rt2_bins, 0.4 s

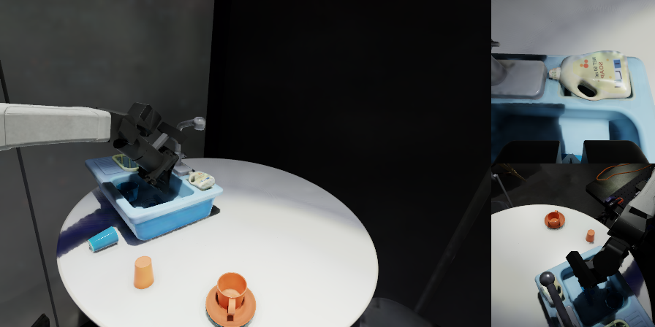R 608 109 88, 69 -11 -71, -20 -98 -4, 0. Camera 193 -361 431, 82 44 -36, 52 -85 13

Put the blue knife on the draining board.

0 134 137 129 129 120 185 214
